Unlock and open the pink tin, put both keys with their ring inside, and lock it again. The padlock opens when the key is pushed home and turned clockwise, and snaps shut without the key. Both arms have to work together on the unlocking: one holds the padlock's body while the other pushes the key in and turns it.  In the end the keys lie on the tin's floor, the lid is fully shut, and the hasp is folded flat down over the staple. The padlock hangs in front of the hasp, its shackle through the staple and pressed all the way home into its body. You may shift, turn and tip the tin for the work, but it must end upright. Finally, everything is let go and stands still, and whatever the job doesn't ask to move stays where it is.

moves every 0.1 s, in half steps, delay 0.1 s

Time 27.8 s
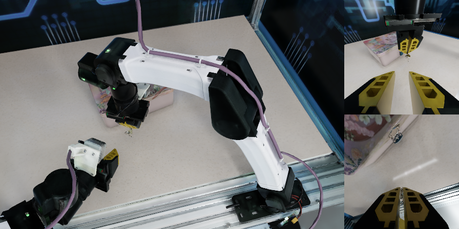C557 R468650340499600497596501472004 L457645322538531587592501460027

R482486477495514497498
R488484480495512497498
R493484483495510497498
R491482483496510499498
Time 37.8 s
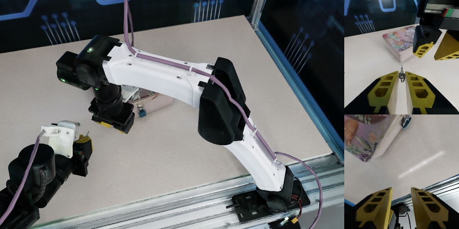C557 R459644336495600497592504462035 L437642329520546587598497479013

R540514509531482481500 L458504479480504512490
R541512515542476483500 L490508479483510509490
R537498526551472489500 L509506482489512508490
R528484536556470497500 L509498490493510507490
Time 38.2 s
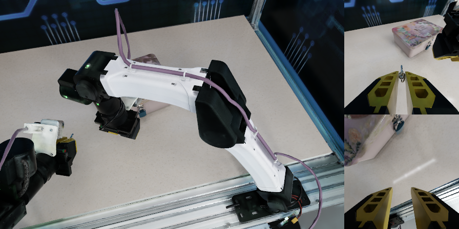C557 R465651335506600505595496470035 L430643328516552584598498482013

R524480545559470500500 L507492495497508505490
R520484547561470500500 L506488497499508504490
R518490548560470498505 L506488497499506504490
R516490548560470496505 L502494498
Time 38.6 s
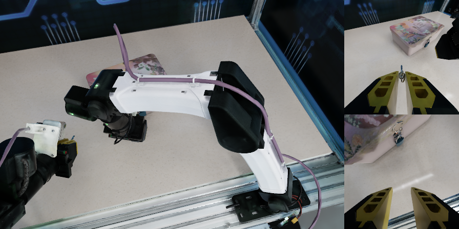C557 R470654337507596527599497483036 L431643327518554582598499479013

R512488549561472502500
R510484549562472508500
R508480549563472514500
R500476549564472518500
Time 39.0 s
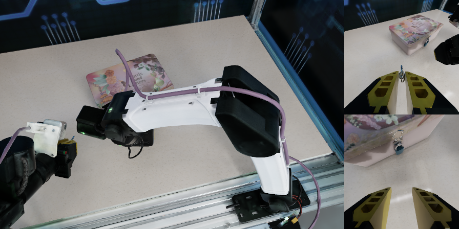C557 R475660340504586550600496500040 L431643326518555581598501478013

R494474550564474520500
R490474548565474522500
R490474548565474522500
R490470546567474523500
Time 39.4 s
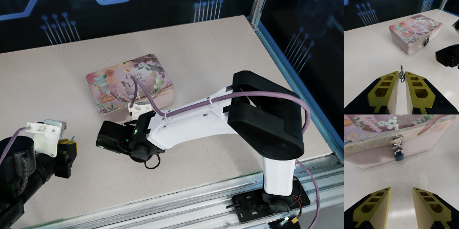C557 R477664344494575565599498512040 L431643326518555581598501478013

R486464547567476525500
R483458545566476527500
R481450542564478530500
R482450540558482529500
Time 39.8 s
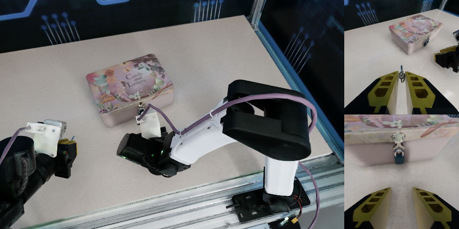C557 R479669347475556579595498531040 L431643326518555581598501478013

R488456537551488524500
R493460530538496520500
R501460530536498518500
R509462531534498519500
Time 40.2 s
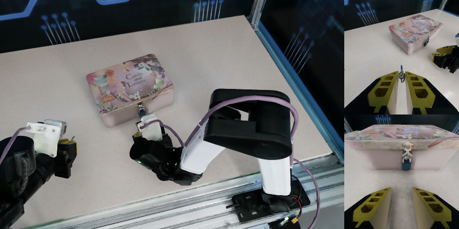C557 R476668349464542584592499540040 L431643326518555581598501478013

R519474529535498514500
R521478527533498515500
R512468520527498516500
R507460517519500517500
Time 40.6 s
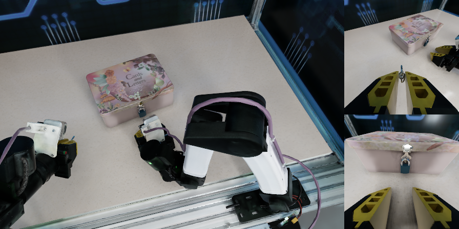C557 R477670352460530587590495543040 L431643326518555581598501478013

R506456513513502516500
R508466511510502512500
R512476508508502509500
R514478508505504507500
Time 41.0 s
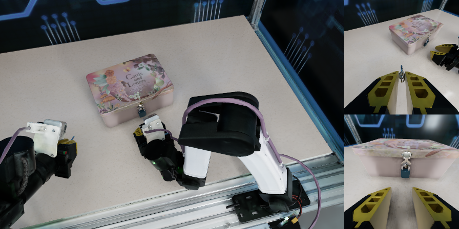C557 R476667352459525587590497544040 L431643326518555581598501478013

R511484506505504505500
R507486505503502506500
R503486504503502506500
R503492504
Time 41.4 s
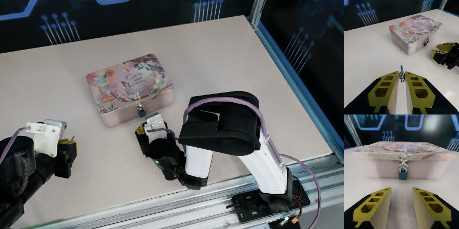C557 R477666353459523588590497543040 L431643326518555581598501478013

R500494502
hold
hold
hold
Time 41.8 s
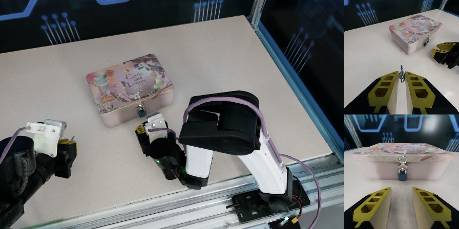C557 R478665353459522588590498543040 L431643326518555581598501478013

R495502517
R487504533
R485504533
R475508531
R473518521497494496500
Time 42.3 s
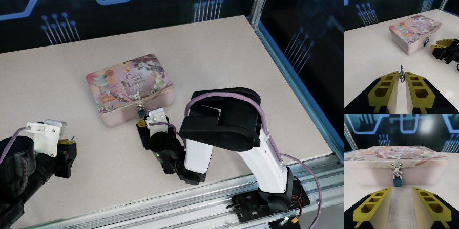C557 R478663359462520590592500538040 L431643326518555581598501478013

R471524519497494496500
R476524512497494494500
R477526510495494495500
R479524510495492495500
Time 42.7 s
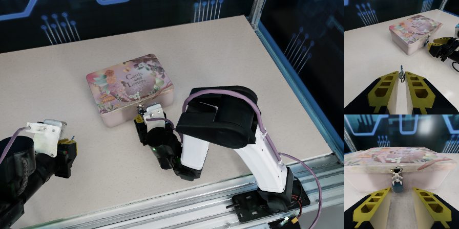C557 R477664362463519591593500538040 L431643326518555582598501478013

R478526512495492495500
R480530512495492493500
R477532510494492491500
R477530510495492493500
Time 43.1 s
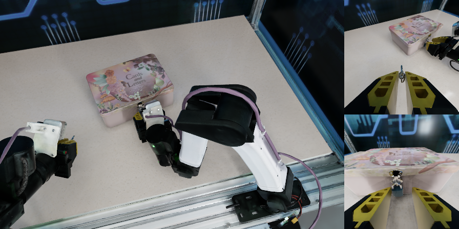C557 R476664364463519591593501538040 L431643326518555582598501478013

R481530505494492491500
R484530501494494491500
R485530496494494491500
R485530496494494491500
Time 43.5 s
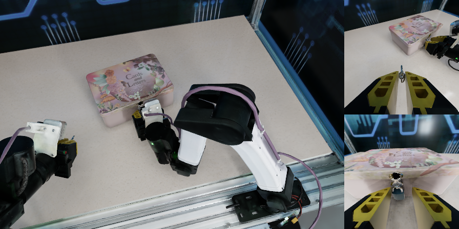C557 R475663365462519591592502538040 L431643326518555582598501478013

R485532496494492491500
R485532496494492491500
R489528496494494491500
R493516497497496494500
R496506499
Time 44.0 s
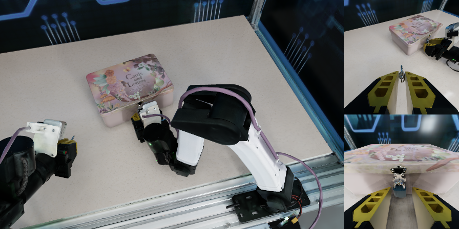C557 R474667365461522589592499540040 L431643326518555582598500478013

hold
hold
hold
hold
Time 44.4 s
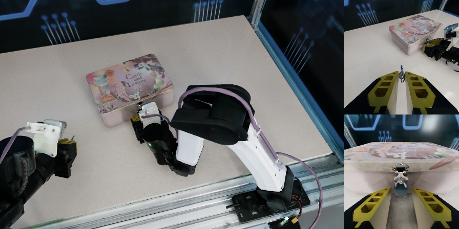C557 R473668365460523589591499541040 L431643326518555582598500478013

hold
R500498500500500500461
R500498500500500500461
R500498500500500500478
R500498500500500500478
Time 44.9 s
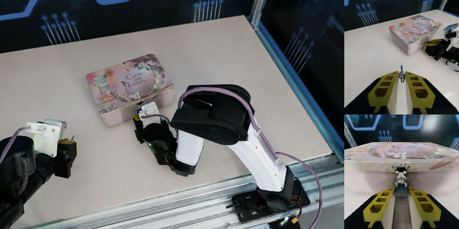C557 R473668365460523589591499541024 L431643326518555582598500478013

R500498500500500500478
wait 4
R501498494485502496490
R504498489470504491490
R507498483455504487490
R508498478449506486490
R510502478445508487490
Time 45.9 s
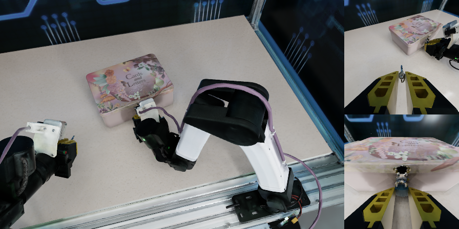C557 R473667364462536585591499541024 L431643326518555582598500478013

R514502477443510487490
R518500477443510487490
R522500476443510485490
R524498476443510485490
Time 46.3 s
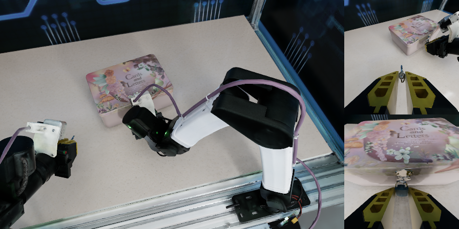C557 R472667361468559574592502539024 L431643326518555582598500478013

R524496474443510485490
R526494471442510483490 L528510507504494499490
R527490469442510483490 L554518517508488499490
R526492471457508487490 L547518516510486498490
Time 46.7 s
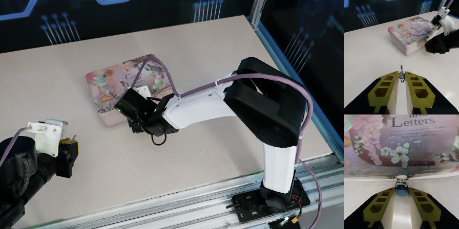C557 R473666359475579557594505535024 L435642327520553582597500476013

R526496473457510487490 L534534523508474499490
R526498473455510485490 L527536528512464498490
R517496483465510488490 L524524522512470498490
R518496485463510486490 L530526523514470498490
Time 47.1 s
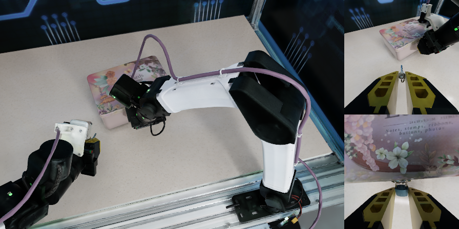C557 R474664357480590539595507532024 L446646329518551584598501478013

R519498483457510485490 L531520527517466495490
R518500485465508486490 L526512524517472495490
R519496483461510486490 L535508527517470495490
R523494478457508483490 L544496533523468490490
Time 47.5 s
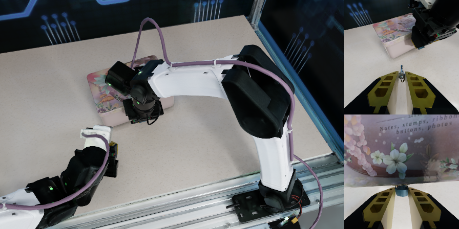C557 R474663356485596524596508528024 L453653331510550586599504486013

R519496481463508486490 L539492528519472493490
R523496478461508484490 L540504522517472495490
R526494473456508481490 L540510522520470497490
R522494476462508482490 L533514515514474500490
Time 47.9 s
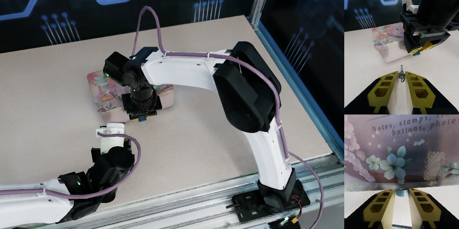C557 R474661356490599509597507525024 L463653335503543590600501496013

R524494476460506482490 L530520511513476502490
R530492471460506482490 L522514510514474502490
R528492473459506483490 L528520511513476504490
R528494473467504483490 L513522504509480505490
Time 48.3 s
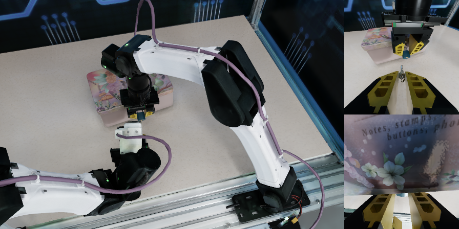C557 R473660356494600494598507521024 L472655338498537593600499503013

R528498473475502486490 L502520502507480507490
R528498473482500487490 L500520500505482507490
R524496476486500490490 L504524499504484511490
R521498480488500490490 L499530496502486514490
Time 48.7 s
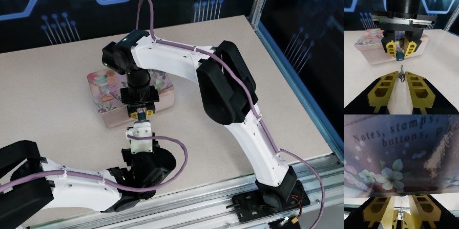C557 R474660355497599486598506520024 L478655339494533594599494508013

R519498483488500492490 L491534493501486518490
R518498485490500491490 L489536494499486518490
R514500487493502493490 L489534494499488518490
R511500492495502495490 L489532494499488520490
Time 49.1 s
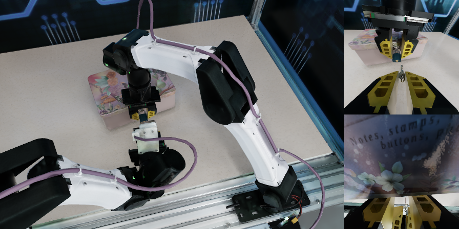C557 R476659353499599483598504520024 L481656340492531595599492511013

R505500495 L484534491497490521490
L480534489496490523490
L476532488496492523490
L474532490496492523490
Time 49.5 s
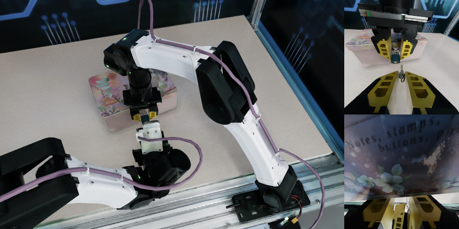C557 R477659352501598481598503519024 L483656341490530595599491513013

L474532488496492523490
L474532488496492523490
L478528490495494519490
L485516492496496513490
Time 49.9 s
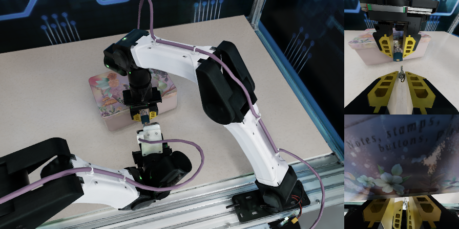C557 R477659352501598481598503519024 L481659340486530594599498516013

L489506498497498509490
L496502499
hold
hold
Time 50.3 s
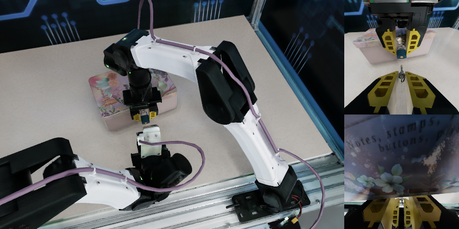C557 R477659352501598481598503519024 L479660339484531594599501517013

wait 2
L501498506502500498490
L500496512503498495490
L500494514503498493490
L501492518503496491490
L502488522505496491490
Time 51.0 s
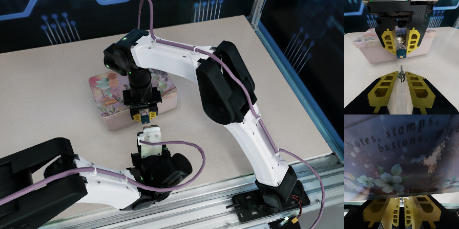C557 R477659352501598481598503519024 L480660339484531594599501517013

L500488524505496491490
L497494519503496493490
L498496514503498493490
L500496512503498493490
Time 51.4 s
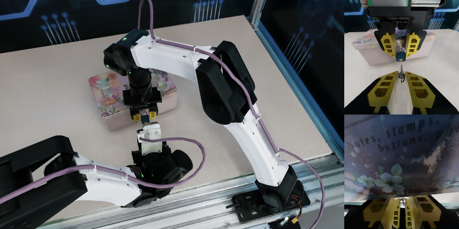C557 R477659352501598481598503519024 L480659341483530594598500518013

L500496510503498493490
L500496510503498493490
L500494510503498493490
L500494510503498493490
L499496508
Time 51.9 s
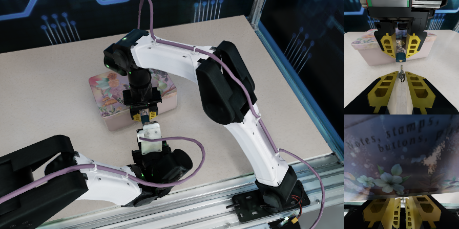C557 R477659352501598481598503519024 L479659342482530594598498519013

L501498504
hold
hold
hold
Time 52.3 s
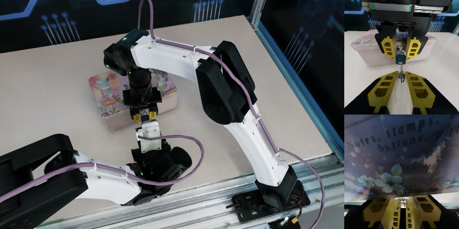C557 R477659352501598481598503519024 L480658342482529594598496520013

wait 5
L498504500
L496504503
L495504505500500498490
L495506505
L496506503
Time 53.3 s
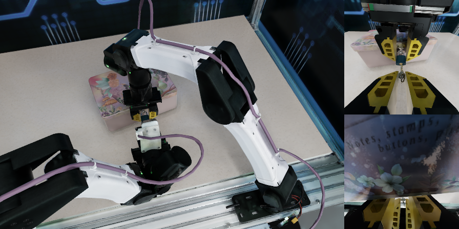C557 R477659352501598481598503519024 L479658343482529594598496520013

L498508500
L498506498
L498506498
L496506499
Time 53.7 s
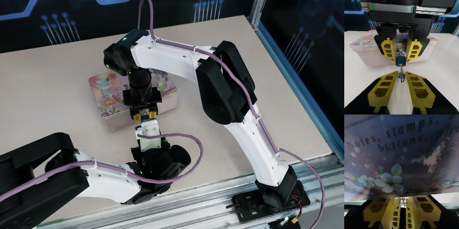C557 R477659352501598481598503519024 L479658344482528594598495520013

L496506499
L495506497
L495506497
L497504496
hold
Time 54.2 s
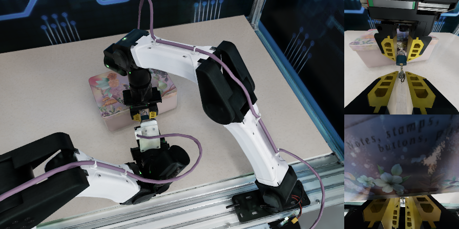C557 R477659352501598481598503519023 L479659344483529594598495520013

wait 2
L499498504
L499496508
L498496513
L497496517
L497496521
